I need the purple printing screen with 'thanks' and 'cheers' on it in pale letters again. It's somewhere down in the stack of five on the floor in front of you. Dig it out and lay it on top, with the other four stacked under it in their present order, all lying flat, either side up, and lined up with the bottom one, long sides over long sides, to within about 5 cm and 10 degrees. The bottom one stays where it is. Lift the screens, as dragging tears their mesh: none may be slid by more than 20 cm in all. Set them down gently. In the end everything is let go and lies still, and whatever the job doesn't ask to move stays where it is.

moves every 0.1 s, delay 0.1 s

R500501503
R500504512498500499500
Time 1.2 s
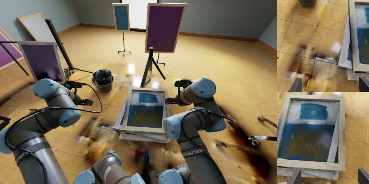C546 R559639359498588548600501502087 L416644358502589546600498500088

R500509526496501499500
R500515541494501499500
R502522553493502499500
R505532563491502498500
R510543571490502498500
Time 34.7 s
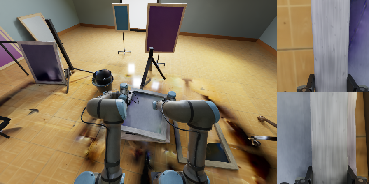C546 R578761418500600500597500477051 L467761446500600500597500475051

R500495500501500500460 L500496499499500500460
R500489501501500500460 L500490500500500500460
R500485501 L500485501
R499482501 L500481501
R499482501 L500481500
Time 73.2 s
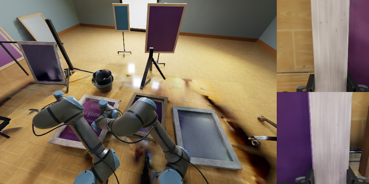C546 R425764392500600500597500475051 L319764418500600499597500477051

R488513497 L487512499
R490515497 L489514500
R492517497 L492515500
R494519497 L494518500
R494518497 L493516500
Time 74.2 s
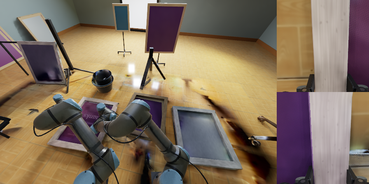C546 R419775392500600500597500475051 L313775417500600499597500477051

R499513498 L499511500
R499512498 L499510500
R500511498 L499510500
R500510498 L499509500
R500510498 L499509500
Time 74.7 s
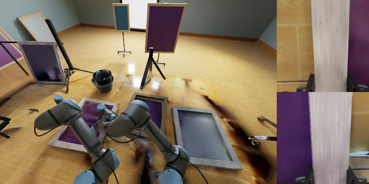C546 R419779391500600500597500475051 L313779417500600499597500477051

R499509498 L499508500
R500508497 L499507500
R499507498 L499506500
R500507498 L499506500
R500507498 L499506500
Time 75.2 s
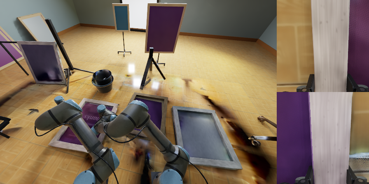C546 R419781391500600500597500475051 L313781417500600499597500477051

R500507497 L499505500
R500506498 L499505500
R500506498 L499505500
R500506498 L500505500
R500506498 L499504500
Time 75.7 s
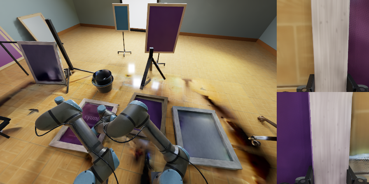C546 R419783391500600500597500475051 L313783417500600499597500477051

R500506498 L499504500
R500506497 L500505500
R500506498 L499505500
R500506498 L499505500
R500506498 L499505500
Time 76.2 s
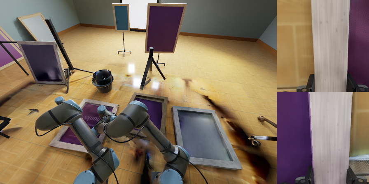C546 R419784391500600500597500475051 L312784417500600499597500477051

R500506498 L499504500
R500505498 L499503500
R500504498 L499503500
R500503497 L500502500
R500503497
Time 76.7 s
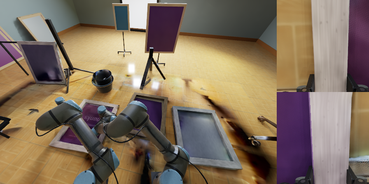C546 R418785391500600500597500475051 L312785417500600499597500477051

R500502498
R500502498
R501502498
R501502498
R501501499
R501501499
R501501499
R501501499
R501501499
R501501499
R501501499
R501501499
R501501499499500499537 L500501500500501500537
R501501499499501499537 L500501500500501500537
R501501499499501500537 L500501500500501500537
R500500500500500501529 L501501499500500499529
R500500500500500500517 L501501499500500499516
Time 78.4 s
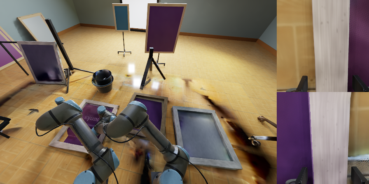C546 R418785391500600499597500475077 L312785417499600499597500476078

R501499500500500499505
R500492501 L501494500
R499487500 L500488500
R499482500 L500483500
R499482500 L500481501
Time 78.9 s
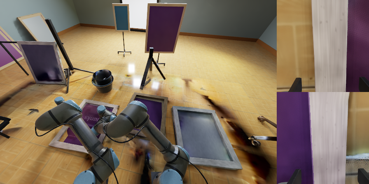C546 R419783391501600499597499475087 L312783417500600499597499476088

R500482499 L500481500
R500482499 L500481500
R500482499 L501481500
R499486500 L500485500
R499486500 L500484500
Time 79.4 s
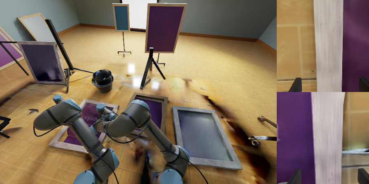C546 R419776391501600499597499475087 L312776417500600499597499476088

R499485500 L500484500
R499481500 L500480501
R499481500 L500481501
R499481500 L500481500
R499482500 L500480501
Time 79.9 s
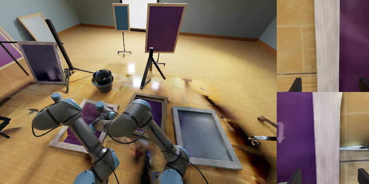C546 R419769391501600499597499475087 L312769417501600499597499476088

R499482500 L500480501
R499485500 L500484500
R499491500 L500490501
R499496500 L500495501
L500498501
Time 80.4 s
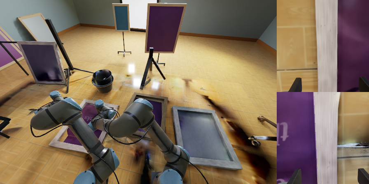C546 R419764391501600499597499475087 L312764417500600499597499476088

L500498500
L500498500
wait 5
R503500503
R511500512
R525501527
R542501542500499500500
R559503554
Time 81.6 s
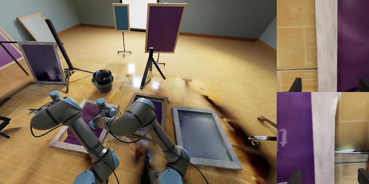C546 R423763397500600499597500475087 L312763417500600499597499476088

R575503562500499500500
R591504569501499500500
R608504571
R624504572500498499500
R640504568
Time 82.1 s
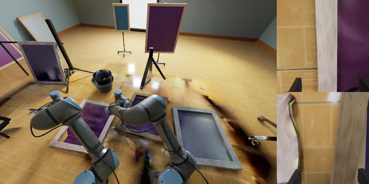C546 R460763427500600500597500477087 L312763417500600499597499476088

R594504542
R605504536500499500500
R625504533500498500500
R615504529
R619504519500499499500
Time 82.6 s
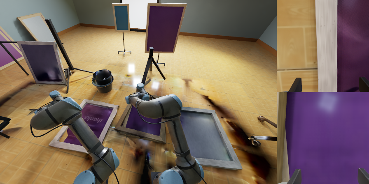C546 R513763450500600501598500480087 L312763417500600499597499476088

R638504511500498499500
R625504509
R626504497
R641504485500499500500
R628504485
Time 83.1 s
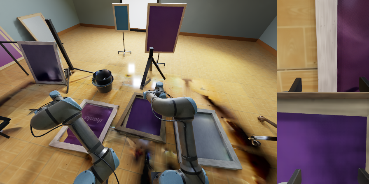C546 R565764456501600501598500482087 L312763417500600499597499476088

R626504474499498500500
R636504460
R623504463
R615505452500499500500
R621504439500498500500
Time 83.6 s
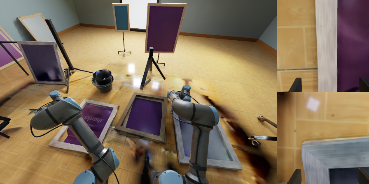C546 R624764445500600501599500484087 L312763417500600499597499476088

R610504444
R599504438499498500500
R599505427
R589504433
R578504432499499500500
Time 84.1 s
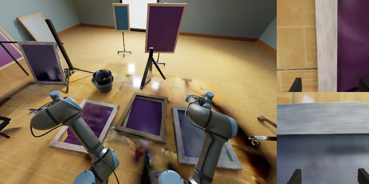C546 R674764419501600501599500487087 L312763417500600499597499476088

R576504426
R598504399
R580505406499499501500
R564504416
R548504430
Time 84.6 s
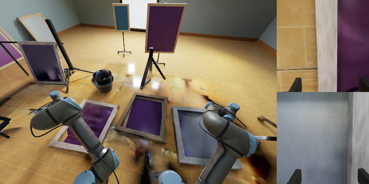C546 R710765385500600500599500489087 L312763417500600499597499476088

R534504447
R520504467
R508504485
R502503494
R500503498
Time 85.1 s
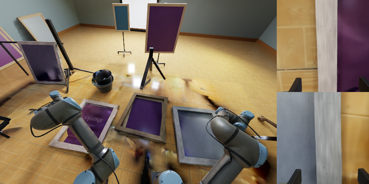C546 R722765368500600500599500490087 L312763417500600499597499476088

R500503498
R500503498
R500503498
R500502498
R500502499
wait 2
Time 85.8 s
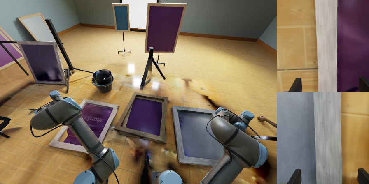C546 R722766368500600500599500490087 L312763417500600499597499476088

L504500504
L516500513
L535500527
L557501541500499500500
L577503552
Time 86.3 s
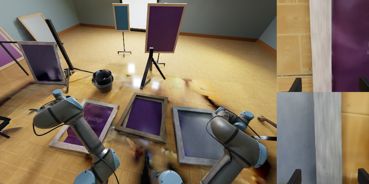C546 R722766368500600500599500490087 L319763423500600499597500476088

L598504559500498500500
L618504562
L637503561501498500500
L593503538
L604503534
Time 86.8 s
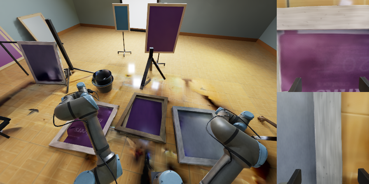C546 R722766368500600500599500490087 L365763450500600500598500479088

L627504532
L616504528
L623504518500499499500
L642503510500498499500
L630503508
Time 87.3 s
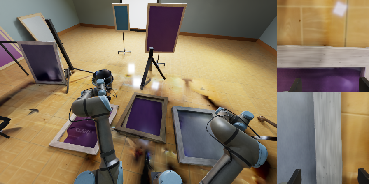C546 R722766368500600500599500490087 L414763464500600501598500480088

L633504496499499500500
L648504483499498500500
L634504484
L632504472
L642504457500499500500
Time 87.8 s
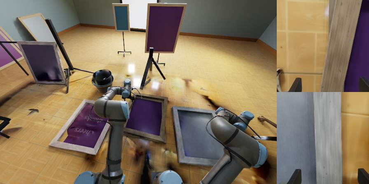C546 R722766368500600500599500490087 L476764463501600500599499483088

L630504460
L621504449
L626504436499498500500
L614503441
L603504435
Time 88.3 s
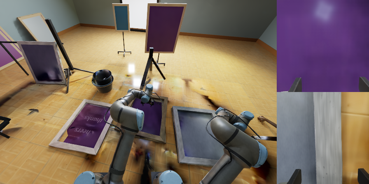C546 R722766368500600500599500490087 L536764442501600500599499485088

L603504424
L592504431
L580503431500499500500
L576504425
L597504399500498501500
